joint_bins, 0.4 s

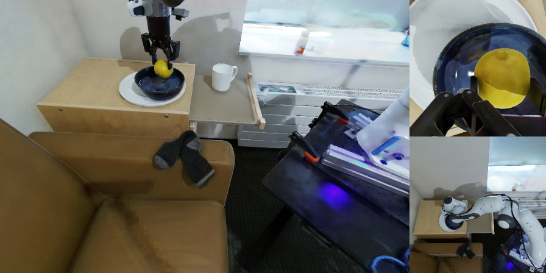R joints 4 53 21 -76 -21 126 -83, 700 244 115, 1 0 -100, -93 -36 -1, 58. Camera 101 633 468, 47 -51 -72, -69 -72 6

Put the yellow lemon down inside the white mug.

97 95 129 73 133 150 109 52
